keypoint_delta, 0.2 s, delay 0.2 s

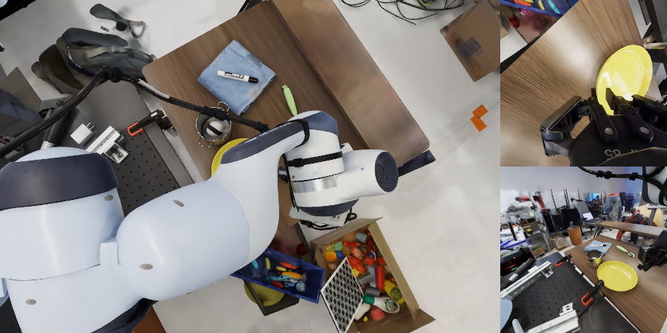R 88 844 87, -41 91 6, -90 -41 15, 22. Camera 906, 0 99 14, 100 0 0

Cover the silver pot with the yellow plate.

R500500505500500503500499503
